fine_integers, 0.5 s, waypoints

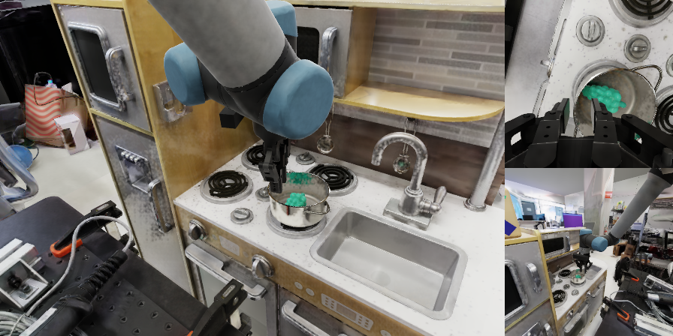R 613 5 139, 7 1 -100, 93 36 7, 24. Camera 200 -308 507, 62 56 -55, 65 -76 -5
61284,487,13934,17487,25450,785,2431

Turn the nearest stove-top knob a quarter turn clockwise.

60871,3083,16487,17665,25110,573,2437
